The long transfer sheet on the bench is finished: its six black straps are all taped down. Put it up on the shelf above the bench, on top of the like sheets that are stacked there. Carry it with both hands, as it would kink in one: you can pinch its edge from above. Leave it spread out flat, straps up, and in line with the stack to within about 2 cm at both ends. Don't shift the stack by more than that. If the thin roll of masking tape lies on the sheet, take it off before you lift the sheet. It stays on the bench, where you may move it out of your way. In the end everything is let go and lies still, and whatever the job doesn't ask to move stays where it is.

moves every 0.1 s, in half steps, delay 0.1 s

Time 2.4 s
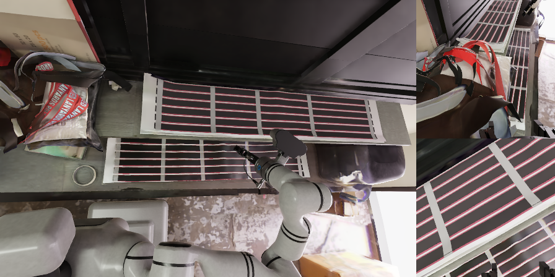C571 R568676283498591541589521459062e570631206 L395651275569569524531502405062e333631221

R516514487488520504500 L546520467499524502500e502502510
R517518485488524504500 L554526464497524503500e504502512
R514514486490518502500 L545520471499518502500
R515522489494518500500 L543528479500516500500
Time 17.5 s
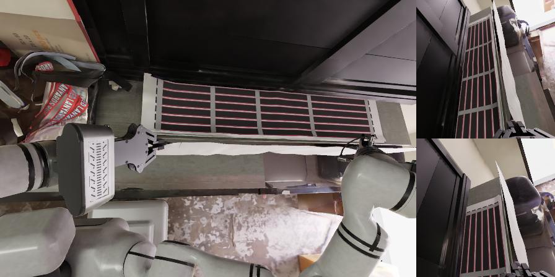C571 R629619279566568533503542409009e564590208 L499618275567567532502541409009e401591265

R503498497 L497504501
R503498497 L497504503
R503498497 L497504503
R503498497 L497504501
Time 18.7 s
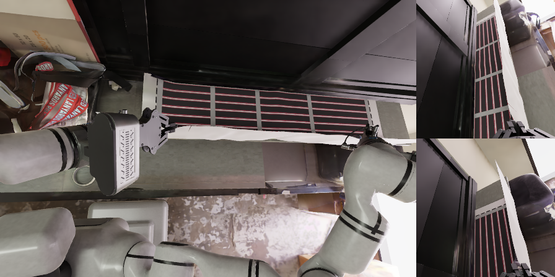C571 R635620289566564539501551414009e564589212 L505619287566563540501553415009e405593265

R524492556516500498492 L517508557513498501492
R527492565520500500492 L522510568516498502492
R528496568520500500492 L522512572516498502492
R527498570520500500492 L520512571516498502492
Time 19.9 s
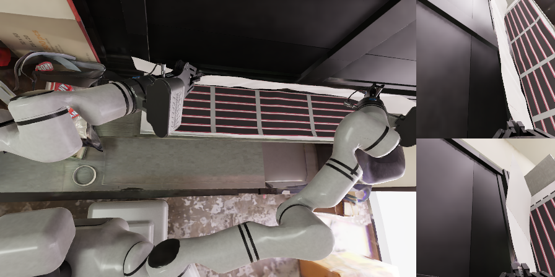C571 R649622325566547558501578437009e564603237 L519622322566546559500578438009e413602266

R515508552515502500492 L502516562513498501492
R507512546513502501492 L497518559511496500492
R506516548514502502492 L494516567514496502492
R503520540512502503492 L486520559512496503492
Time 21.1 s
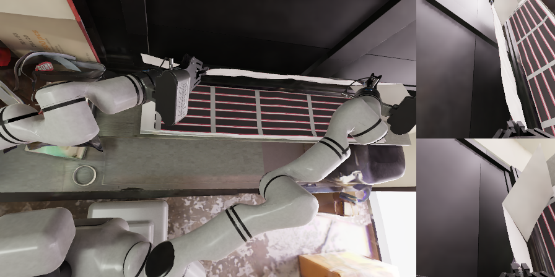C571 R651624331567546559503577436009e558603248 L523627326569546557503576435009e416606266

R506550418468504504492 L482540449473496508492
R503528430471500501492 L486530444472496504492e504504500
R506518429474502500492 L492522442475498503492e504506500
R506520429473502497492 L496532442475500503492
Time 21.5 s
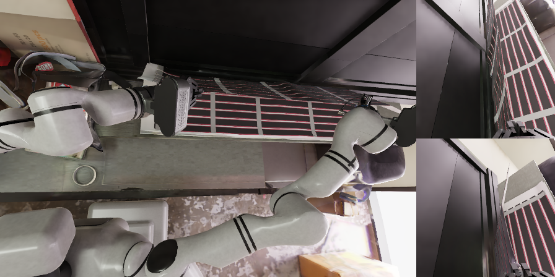C571 R651633316566559547500562421009e563603241 L521633314566558547502561421009e417605266

R506528429471502497492 L495540439473500502492
R508532430472502499492 L496540442473500502492
R505538437474500500492 L494546448475498503492
R504544439475500498492 L495554450476498501492
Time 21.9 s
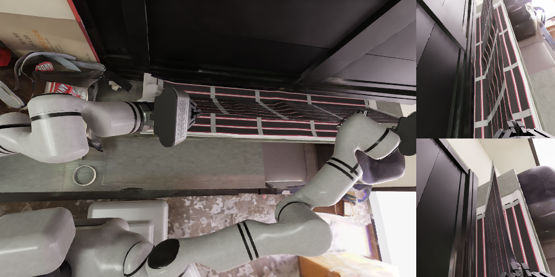C571 R652640303566566535501546411009e565603236 L521640301567566535501546411009e417607266

R505546441477502499492 L495556450478500501492
R504550445478502500492 L495558455478500501492
R504556450478502500492 L494562456480500502492
R503556451481500499492 L494562463482500501492
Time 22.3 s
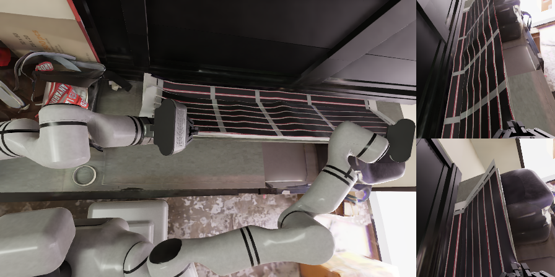C571 R652649293567571524501532405009e567605232 L521650291567570524502531405009e417613267

R503560473486500498492 L495570481486500503492
R505568489487500499492e505538509 L496576498488498502492
R503558499491500501492 L495564507491498501492
R502552520 L494558524
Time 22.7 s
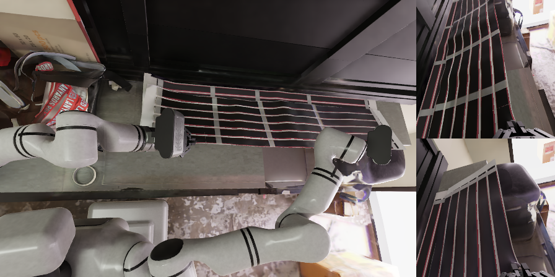C571 R652662288567573517500522402009e568610231 L521663287567573517501522403009e416620268

R503548534 L495556537
R499546539 L492558540
R501524522 L494534526
R502516520 L494526524
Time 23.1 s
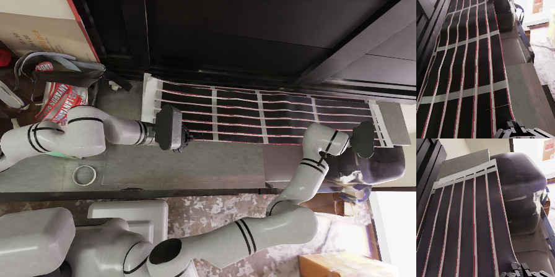C571 R651672294566573516500521402009e567616237 L521672292567573517501521402009e415626268

R504514521 L495524526
R501516524 L495526528
R502512520 L495522522
R503508514 L495518517e500492500
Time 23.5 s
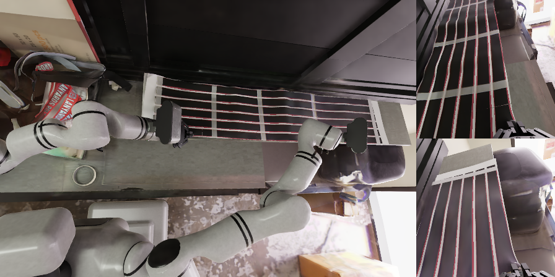C571 R651675298566573516500521402009e564618242 L521676297567573517501521402009e416628267

R502504510 L494512515e499490502
R503502508 L495506517
R506504507 L496508516
R504504506 L496512514
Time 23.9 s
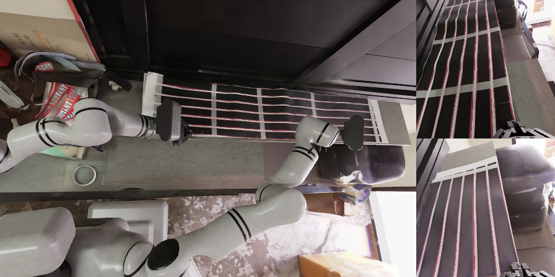C571 R651677300566573516500521402009e562619246 L521678298567573516501521402009e416627267

R504504506 L495514513
R504504506 L494512515
R503500503 L495508513
L493506512
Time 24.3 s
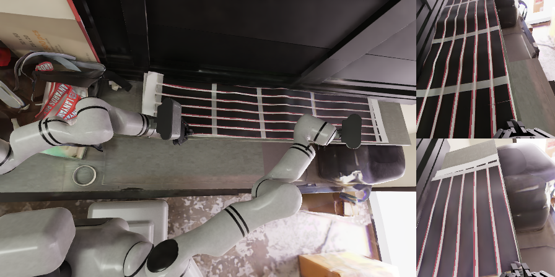C571 R651679302566573516500521402009e561620249 L521679299567572516501521402009e416628267

R503498499 L493506512
R503498499 L493504512
R503498499 L493504512
R503498499 L493504512
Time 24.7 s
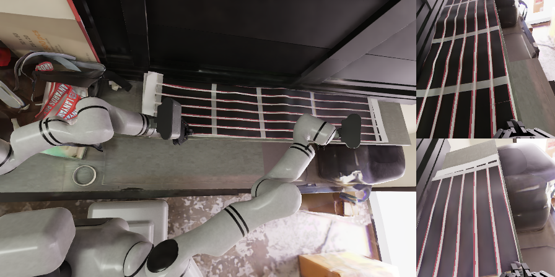C571 R651679302566573516501521402009e561620249 L521679299567573516501520402009e416628267

R503496497 L493504512
R503496497 L493504512
R503496497499500497518 L493504512501498503518
R503498497499500497518 L494504510501498503518
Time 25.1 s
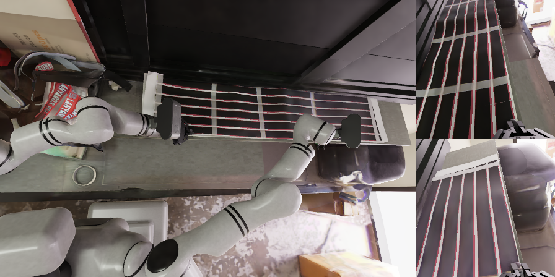C571 R651679302567573516501521402010e561620249 L521679299567573516501520402010e416628267

R503498497500500500515 L494504510501498503515
R497502503 L497504501
R495488507502500501507 L498492499500500500507
R496478505500500500506 L499480497500500500507
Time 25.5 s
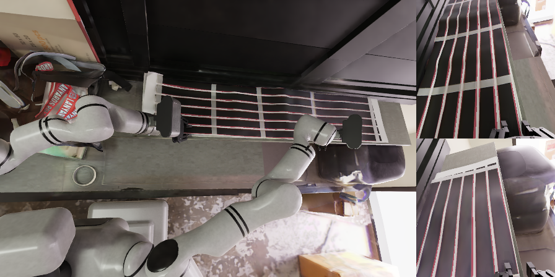C571 R652678301567572516501521402027e561619248 L521679301566573517502521402027e416627267

R483456493500500500515 L485456489500500500516
R466444483500500500512 L473438482503500499512
R462434471498500499521 L460430481503500499520
R462432467498500499515 L455430483503500499514e453460515
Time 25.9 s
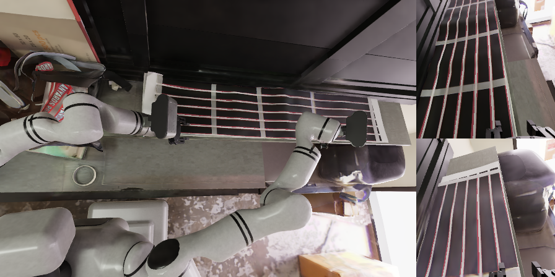C571 R647669300567573516500522402044e564616242 L517671298566574516502520402045e412624269

R469444476498500499515 L464440487503500499515
R478460480498500499508 L473454493503500499508
R487482490 L486476498
R498494495 L496490500
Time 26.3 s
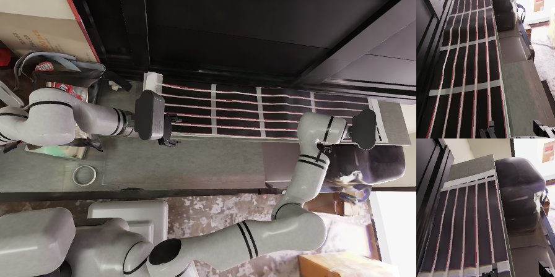C571 R641659296567572516500521402061e567610235 L510661295566573517502521402061e406618270

hold
hold
hold
hold
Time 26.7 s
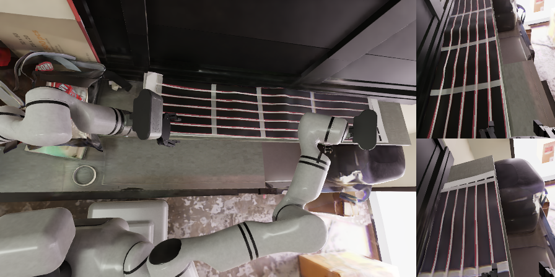C571 R641659296567572516500521402062e567609235 L510661295566573517502521402062e405618271

hold
hold
hold
hold
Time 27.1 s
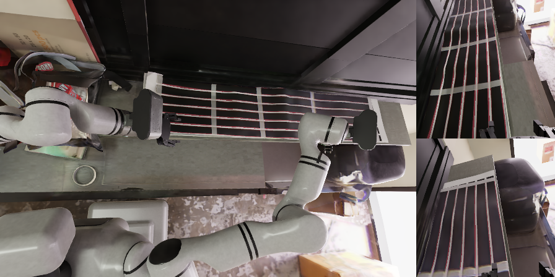C571 R641659296567573516500521402062e567609235 L510661295566573517502521402062e405618271

hold
hold
hold
hold
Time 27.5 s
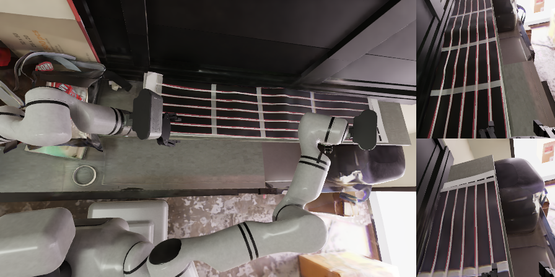C571 R641659296567573516500521402062e567609235 L510661295566573517502521402062e405618271

done
